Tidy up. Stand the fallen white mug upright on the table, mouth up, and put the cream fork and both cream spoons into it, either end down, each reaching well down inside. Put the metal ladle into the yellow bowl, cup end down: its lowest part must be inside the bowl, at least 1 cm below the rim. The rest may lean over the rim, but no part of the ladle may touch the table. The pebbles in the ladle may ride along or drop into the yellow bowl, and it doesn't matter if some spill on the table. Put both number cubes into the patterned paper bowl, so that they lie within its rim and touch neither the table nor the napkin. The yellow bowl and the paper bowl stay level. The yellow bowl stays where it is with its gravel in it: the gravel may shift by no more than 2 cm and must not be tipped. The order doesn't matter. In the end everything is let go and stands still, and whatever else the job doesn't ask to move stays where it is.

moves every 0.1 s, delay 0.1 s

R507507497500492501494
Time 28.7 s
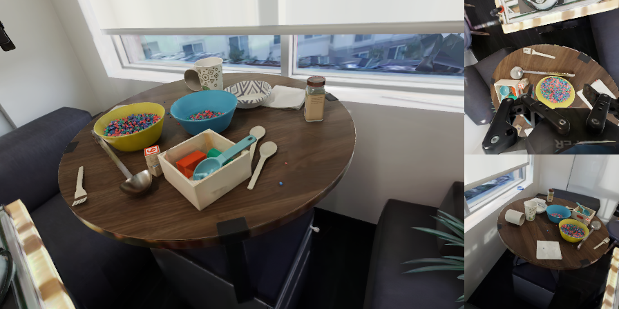C537 R391523377520596483441526577088e315468286

R514514493500485503494
R521520490500478504489
R525522487500475504493
R526523486500473504489
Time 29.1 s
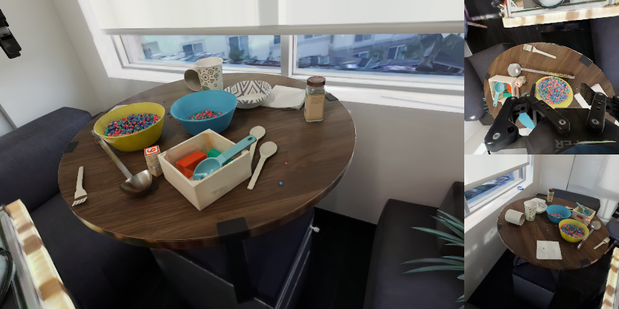C537 R394527376519597485431524568078e317468285

R525523487500472504494
R525523487500472504490
R524522487500472503494
R524522487501472503489
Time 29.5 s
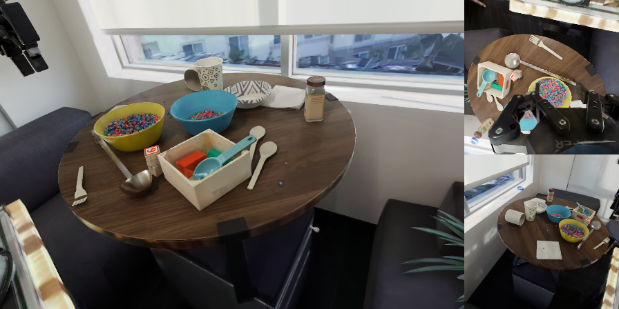C537 R402534372517598489415520548065e321467281

R524522488501471503493
R524522488501471504489
R524522488501471504494
R524522489500472504478
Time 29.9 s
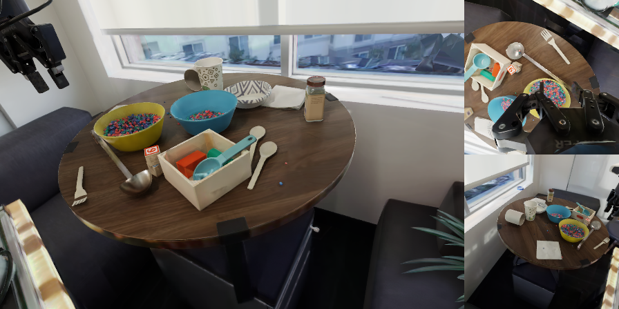C537 R409541368514599493404515523052e325467278

R524522489500472503483
R524523490500472504486
R524524491500472504500
R524525492500472504500
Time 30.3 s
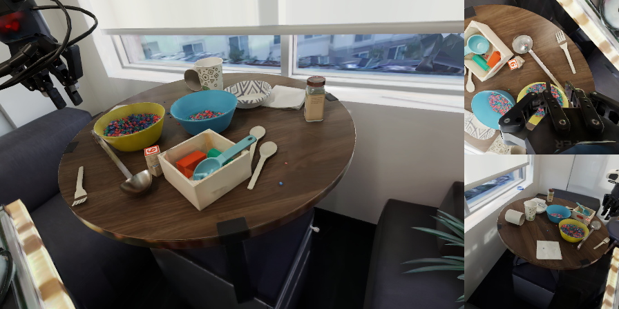C537 R415548364511599497401511497032e330466276

R523525493500472504500
R522527494500472504500
R520528494500472504500
R518528495500473504500
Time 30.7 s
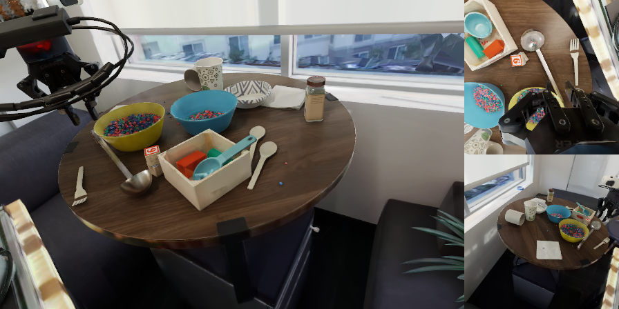C537 R421555361506600499405506470032e336464277

R516525496500476503500
R513521497500480502500
R510514499500486501500
R509511500500488501500
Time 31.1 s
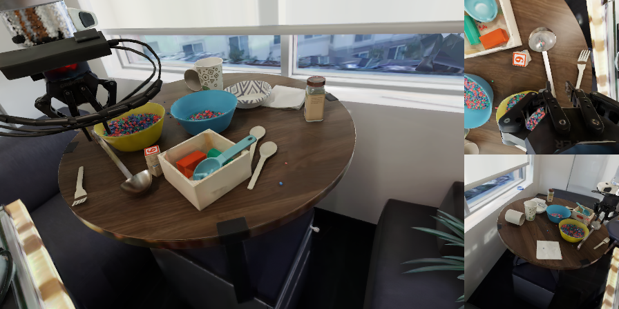C537 R425563359502600499413502450032e342462278

R508510500501489501500
R509509500501490500500
R509509499501490500500
R509508499501491500500
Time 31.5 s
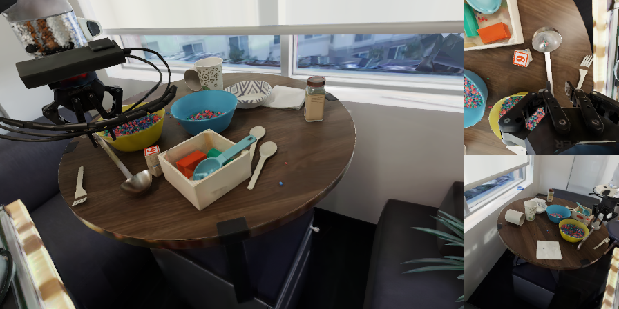C537 R426566359501600499418500442032e345461279

R508509500501491501500
R507507500501492500500
R507505501501494500500
R506502501500496499500
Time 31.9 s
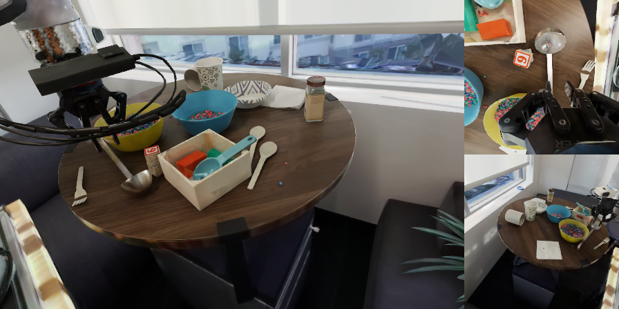C537 R427568358499600499422499437032e347460280

R506500501501497499500
R506499501e506502495
R506499501
R504498501
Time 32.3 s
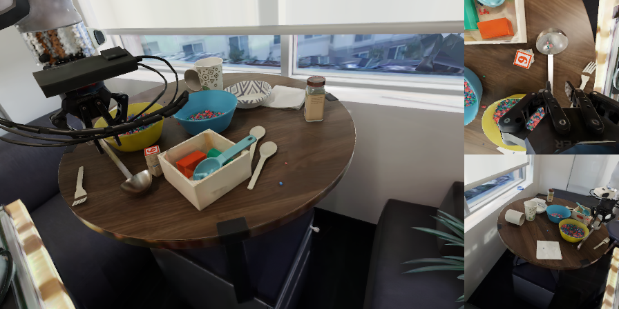C537 R428569358500600499424499435032e348460280

R503497501
R501497501
R500498501
R499499500
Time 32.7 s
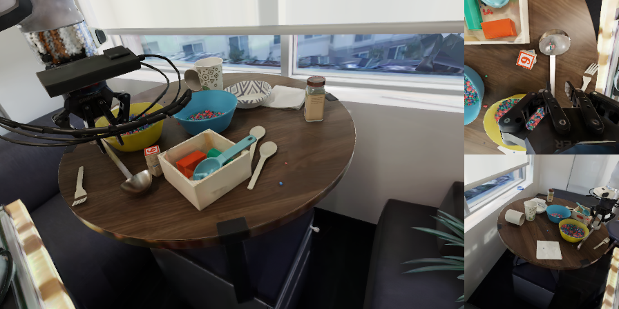C537 R429569359500600500425500434032e349460280

hold
hold
hold
hold
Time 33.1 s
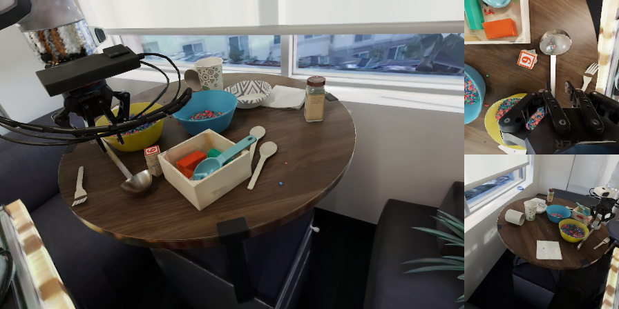C537 R429569359500600500425501434032e349460279

hold
R499514500
R500526500
R500525500
R501530500
R502529501
R502525501
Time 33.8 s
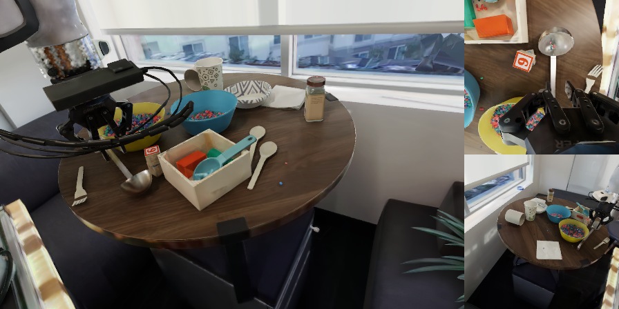C537 R428575359500600501425501434032e351460281

R502524501
R502522500
R503520500
R502518500
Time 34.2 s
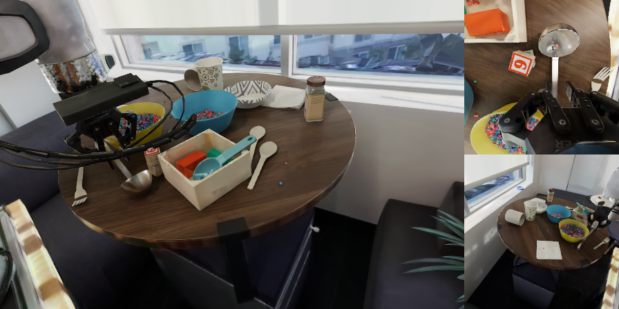C537 R428581359500600501425500434032e354458285

R502515500
R502513500
R502513500
R502512499
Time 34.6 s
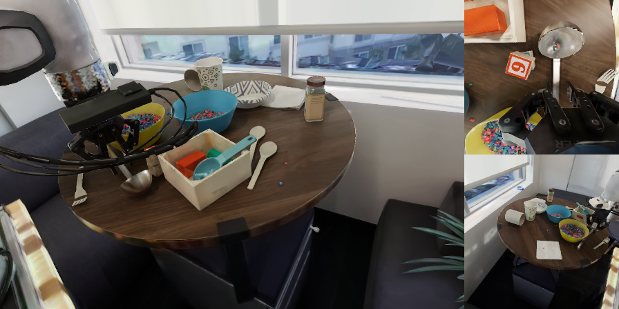C537 R428584359500600501425500434032e356457288

R502511499
R502510499
R501509499
R501508499
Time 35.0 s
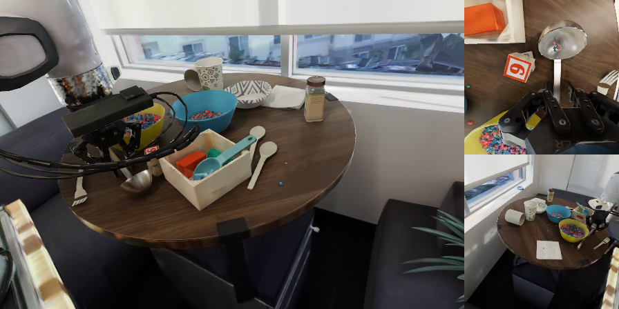C537 R429586359500600500424500435032e357456289

R501507499
R501506500499500500468
R501505500499500500468
R502504500499500500472e505499502
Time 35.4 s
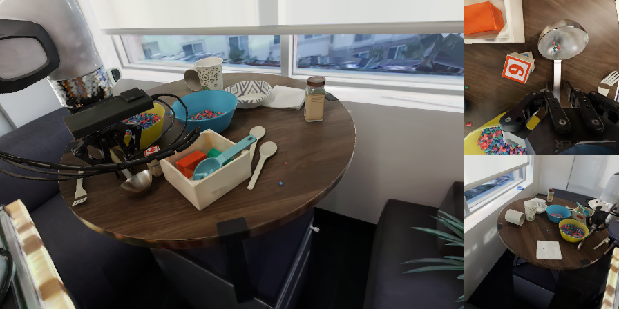C537 R428586359500600500425500434024e357456290

R502504500500500500481e504500502
R502503499500500500488
R501503499499500500488
R500503498499500500488
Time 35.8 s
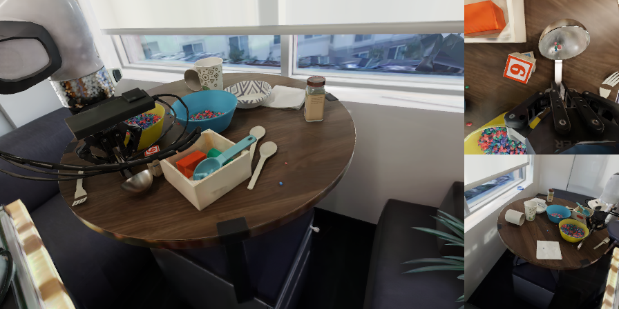C537 R429587359500600501425500434012e358456290

R500503498
R500503498
R500503498
R500503498
R500503498
R500503498
R500503498
R500503498
R500503498
R500503498
R500503498
R500503498
R500503498
R500503498
R500503498
R500503498
R500503498
R497497496499498500490
R495492493499495500490
R492480492499493500490
R490469490500493501490
R490451493501494501490
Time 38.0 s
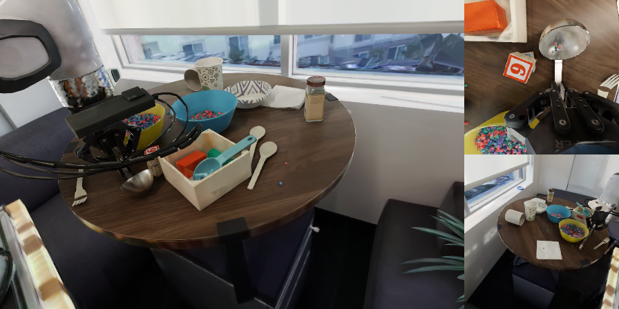C537 R428586358500600499428499431012e357457288

R493435497501496500490
R492425507503493503490
R489422517505490506490
R484434528507487510490
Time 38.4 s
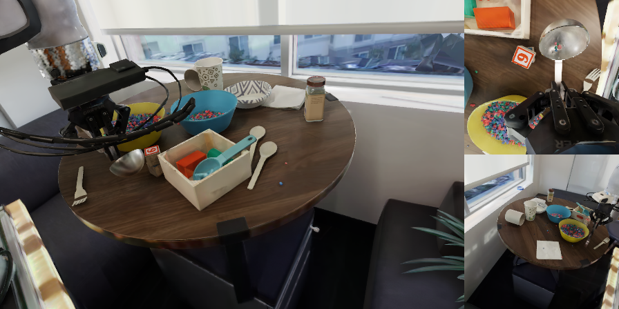C537 R427572359499600499432499426012e353461279

R480447536507484512490
R479461535505485512490
R478474538504485512490
R479482541504485513490
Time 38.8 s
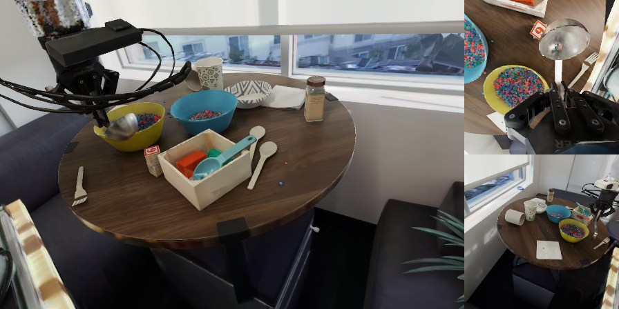C537 R423559368491599506443500418012e355463275

R481487541504485512490
R481489543504485513490
R482490543504485512490
R483490540504486512490
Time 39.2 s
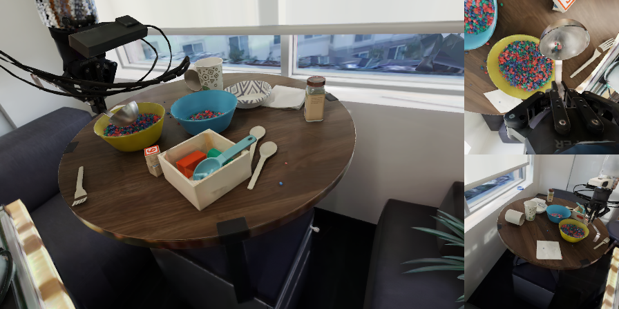C537 R418558381480598509456499410012e363461280

R487489531502490509490
R489492526502491509490
R490493522502492508490
R490494520503492508490
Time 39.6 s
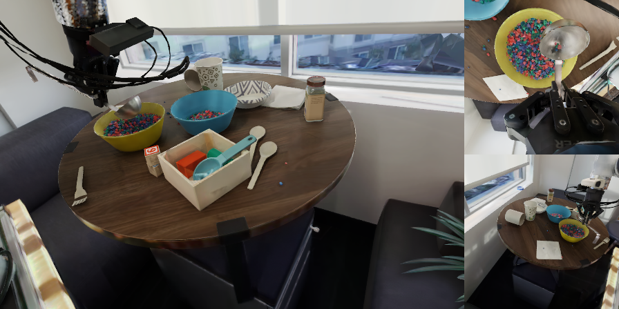C537 R414558390473596509466499406012e369458288

R490494518503493507490
R491493517502494507490
R492493515502495506490
R492492515502495506490
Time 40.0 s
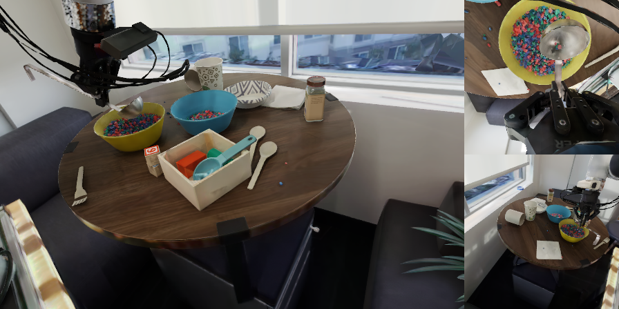C537 R413560394468594508472499404012e372457293

R492492514502496506490
R492492514503496506490
R492491512502496505490
R493490509502497504490
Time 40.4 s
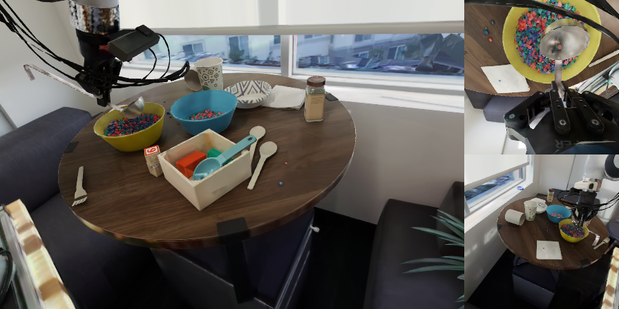C537 R412561396466594508475499403012e373456297

R494489508502498504490
R494488507502499504490
R494488506502499504490
R494488506502499504490
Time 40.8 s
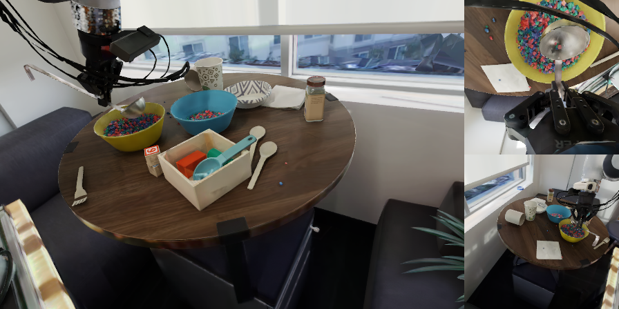C537 R412561397465593508476499403012e373456298

R494489504501499503490
R496492502
R497496500
R498498499
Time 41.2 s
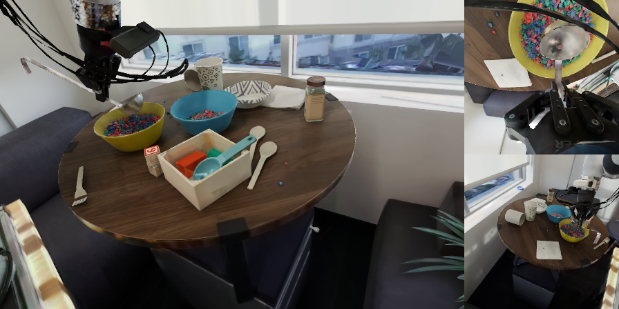C537 R411559399462592509477500403012e374456298

R498500499
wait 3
R499511500
R499522500
R499522500
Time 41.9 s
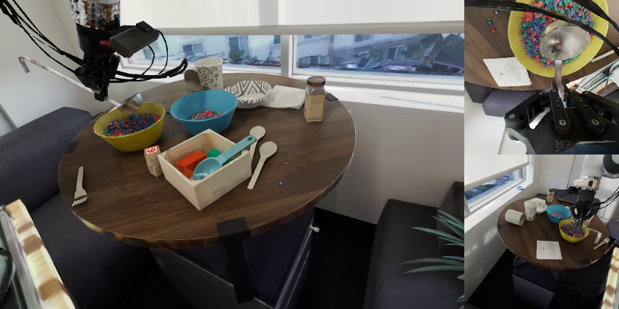C537 R410559399462592508478500403012e374456299

R500528501
R502528502
R502528503
R502524503
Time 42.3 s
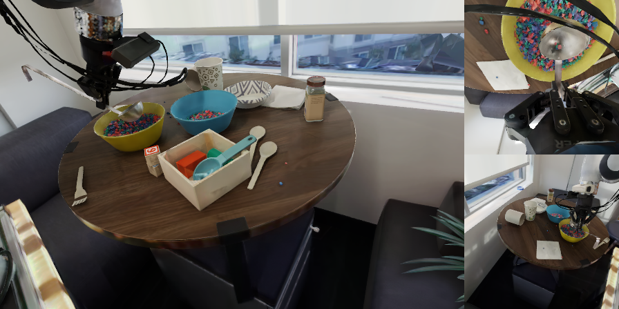C537 R409564398461592507478498402012e373455302

R503521503
R503518503
R503517502
R503515502
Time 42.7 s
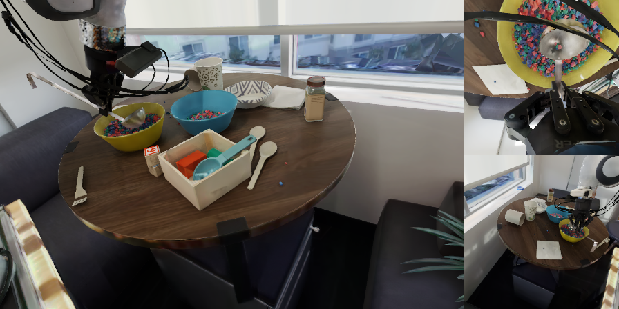C537 R409569398461592507478498402012e374455305

R503516502
R503516502
R503515502
R503512501
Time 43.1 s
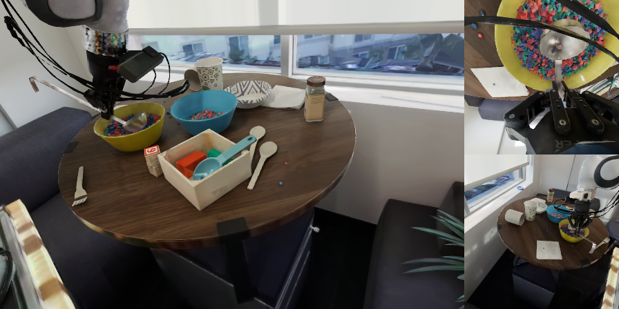C537 R409571398461592507478498402012e374455306

R503510501
R503508502502501499516
R503507502502501499516
R503507502502501499516
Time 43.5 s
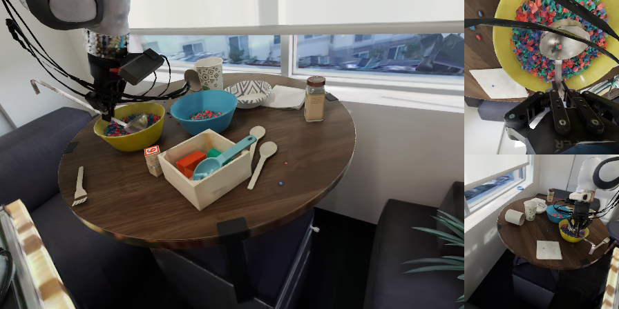C537 R409572399461592507478498402017e374454307

R502506501502501499507
R500505500
R500503500
R499500500
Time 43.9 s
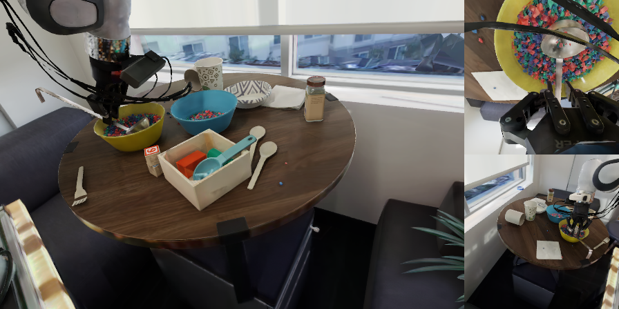C537 R410574399462592509477500403028e374455307

hold
hold
hold
hold
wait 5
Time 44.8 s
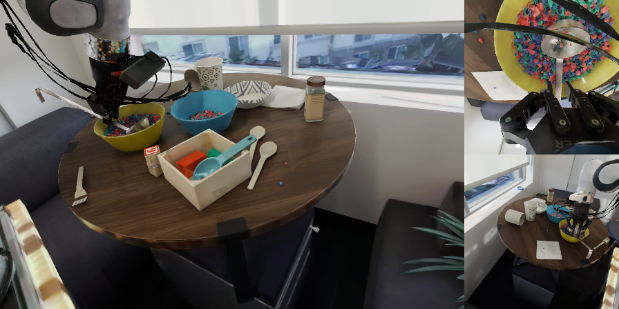C537 R410574399462592509477500403028e374455307

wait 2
R507486497
R514471495
R523457488497506498511
R530448480495511496511
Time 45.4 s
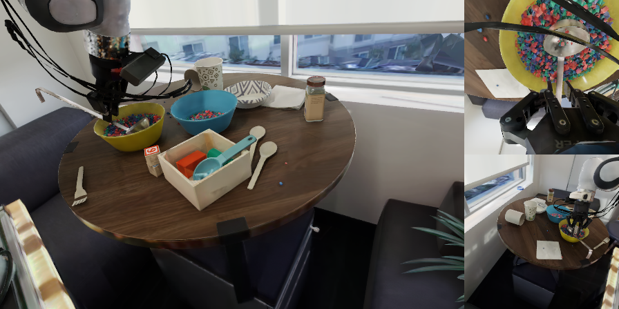C537 R411571399462592510477502403030e374455305

R531451472493518494521
R529458468492521493513
R527470464491523493511
R526479462490524493500
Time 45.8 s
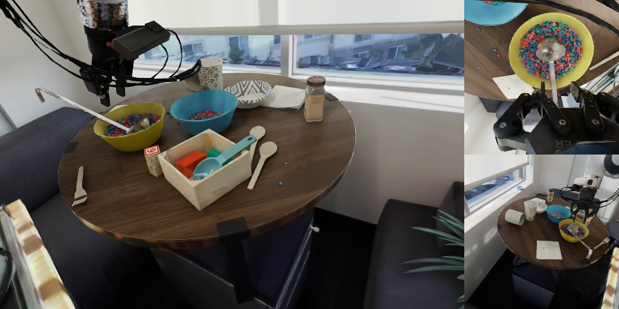C537 R420558394469594513462500408052e372456296

R527489460490525492500
R527496458489525492500
R527500457489525492500
R528501458490525492500
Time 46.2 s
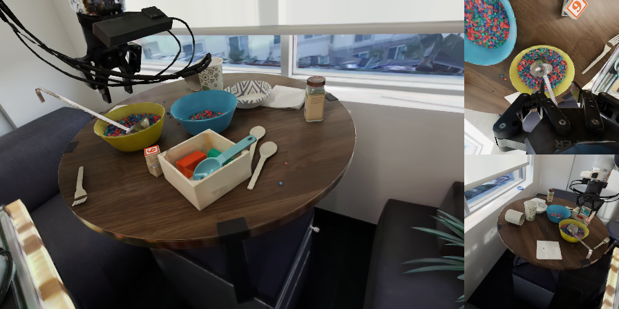C537 R429554384478597512440497420052e367457289

R529502459490525491500
R529502460490525491500
R521503472493519492500
R519507476493518493500
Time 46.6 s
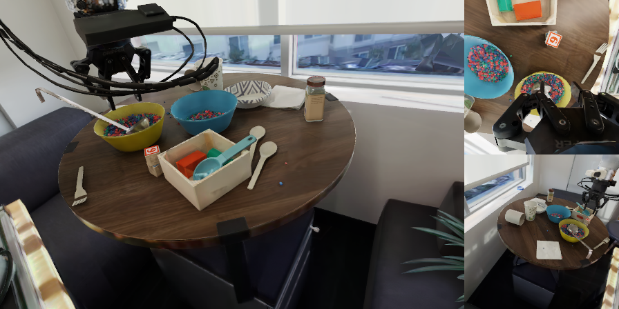C537 R437553372487599509423495436052e362457287

R517511478493517493500
R517513478493516493500
R516515480493514493500
R514515483494512494500
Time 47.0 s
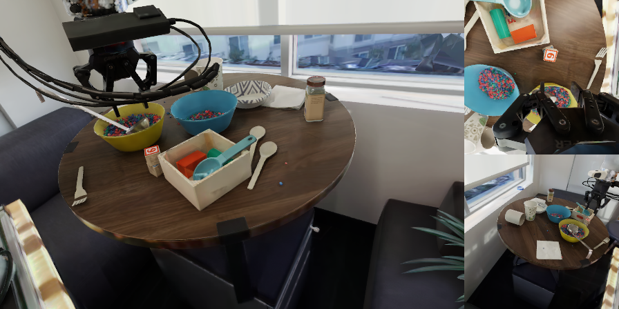C537 R442555367493599507414497449052e359457286

R512514486494510495500
R510513488494509496500
R510512489494508496500
R510512489494508496500
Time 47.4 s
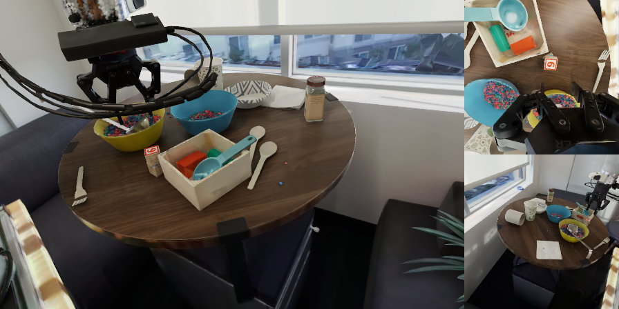C537 R444558364496600505410498457052e358457287

R510512489494507496500
R510512489494507496500
R509509491495505496500
R507507492496503497500
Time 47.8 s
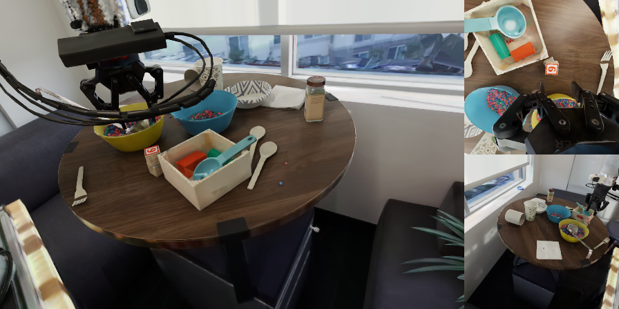C537 R445560363497600504407499463052e358457288

R506505493496502497500
R505505494496502498500
R505504494496502498500
R505504494496502498500
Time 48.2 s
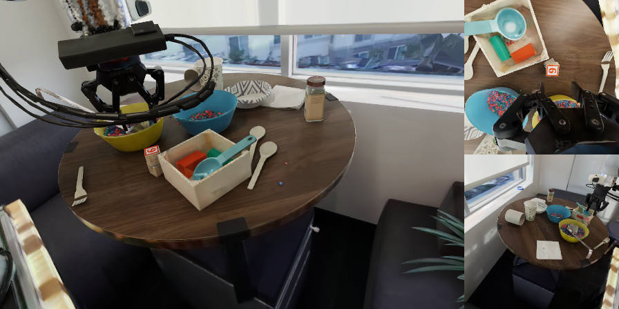C537 R445561362498600503407499464052e358456289

R505504495496501498500
R504503497497501498500
R502502498
hold
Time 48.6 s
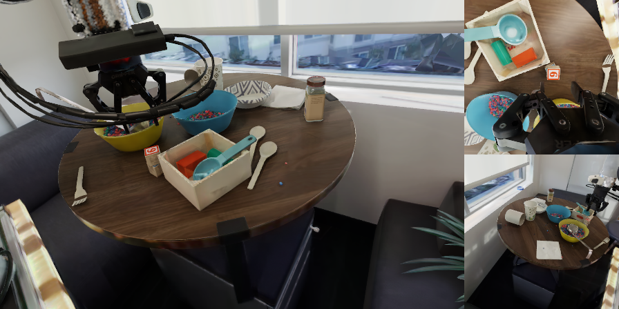C537 R447562361500600500406500465052e358456291

hold
hold
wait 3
R499513501
R499525501501501500500
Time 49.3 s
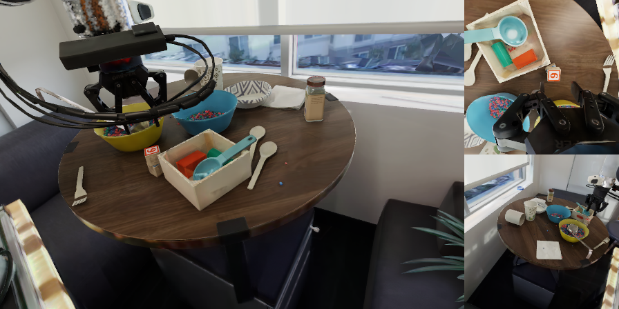C537 R447562361500600499406500465052e358455292

R499527500
R500530498
R501527498
R502525498
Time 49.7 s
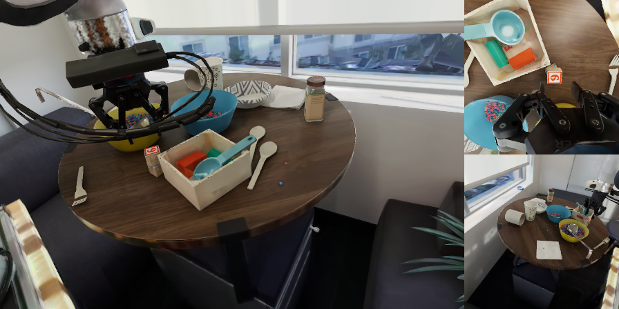C537 R446569361501600500406501466052e359455293

R502518499
R502516499
R502513500
R502513501
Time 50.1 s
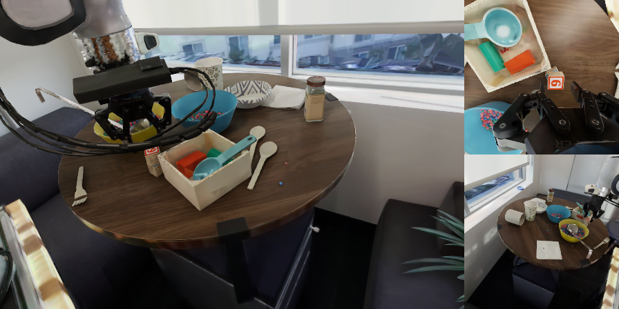C537 R446574361501600499406501466052e361454296

R501513501
R501511501
R501511502
R501512502
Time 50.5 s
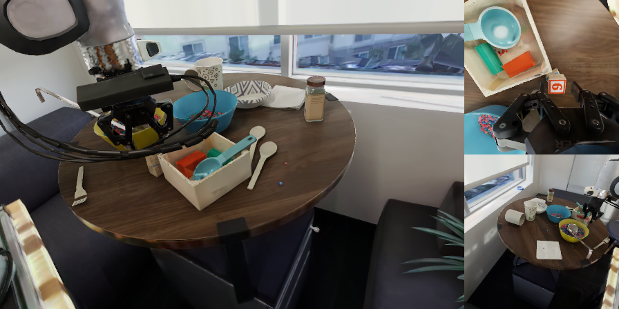C537 R446577360502600499406501467052e362454298

R500510503
R500507503
R500504503
R500503503
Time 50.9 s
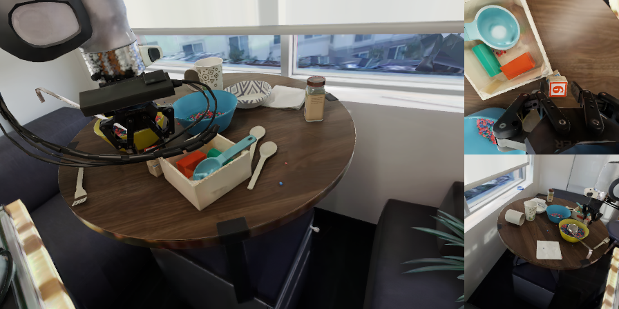C537 R447579360502600499406501467052e362454299

R500502503
R500502503501499502460
R500502503501499502460
R501501502501499502460
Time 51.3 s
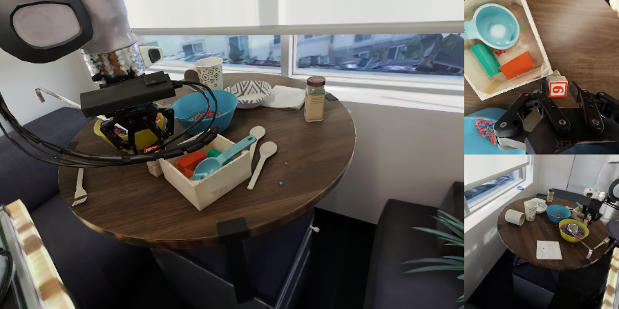C537 R446579360501600499406501467044e363454299

R502500502501499501462
R502499501500500501470
R502499501500500500470
R501499500499500500470
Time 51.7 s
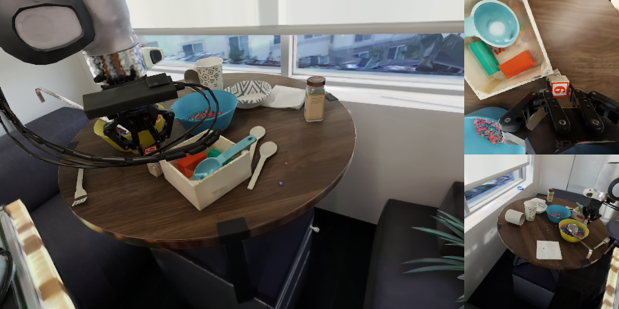C537 R446580361500600500406500466030e364454300

hold
hold
hold
hold
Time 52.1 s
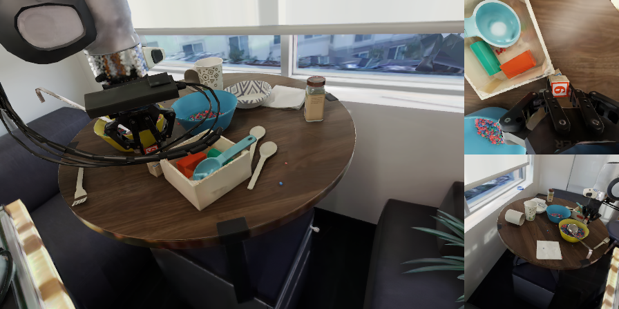C537 R447580361500600500406500466030e364454300

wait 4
R499488500
R499476500
R505461508500499500490
R511449515501497500490
R518459525501495500490
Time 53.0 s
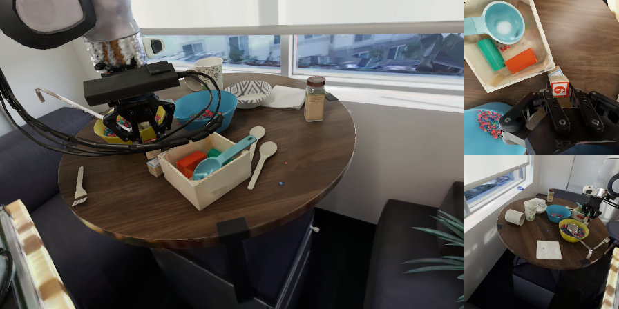C537 R448574362500600499407499464030e363454300

R522473533501493500490
R525489538500492501490
R521499527499494501490
R525504527498494501490
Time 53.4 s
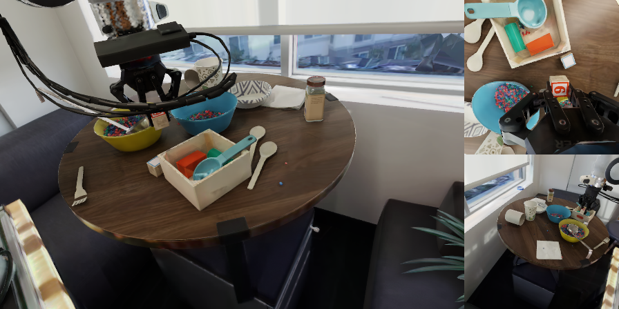C537 R453564372501600502409501458030e365454302

R529504528498493500490
R533502533498492500490
R528502526498494500490
R530502527498494499490
